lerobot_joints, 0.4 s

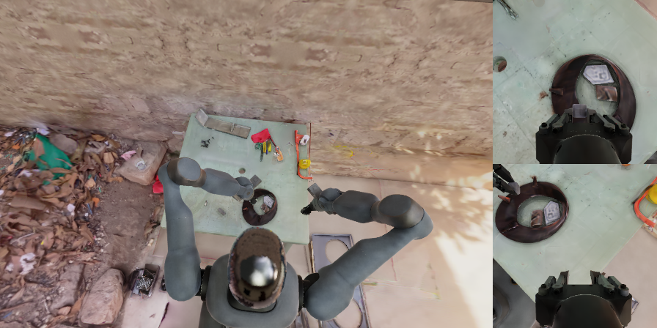R joints 69 50 -138 110 106 -21 -3, 435 -250 127, 19 17 -97, 68 -73 0, 39. L joints -47 -75 112 -96 -134 23 -19, 480 24 70, 20 -17 -97, -66 -75 0, 26. Camera -87 25 1430, 51 4 -86, 10 -99 2
{"right_j1.pos": 69.4, "right_j2.pos": 49.8, "right_j3.pos": -137.5, "right_j4.pos": 109.6, "right_j5.pos": 106.2, "right_j6.pos": -21.0, "right_j7.pos": -2.6, "right_grip.pos": 38, "left_j1.pos": -47.2, "left_j2.pos": -75.3, "left_j3.pos": 112.1, "left_j4.pos": -96.0, "left_j5.pos": -133.5, "left_j6.pos": 23.1, "left_j7.pos": -18.8, "left_grip.pos": 25}

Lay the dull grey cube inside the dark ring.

{"right_j1.pos": 69.4, "right_j2.pos": 49.8, "right_j3.pos": -137.5, "right_j4.pos": 109.6, "right_j5.pos": 106.2, "right_j6.pos": -21.0, "right_j7.pos": -2.6, "right_grip.pos": 37, "left_j1.pos": -44.1, "left_j2.pos": -76.7, "left_j3.pos": 109.0, "left_j4.pos": -96.9, "left_j5.pos": -134.1, "left_j6.pos": 22.7, "left_j7.pos": -22.9, "left_grip.pos": 0}
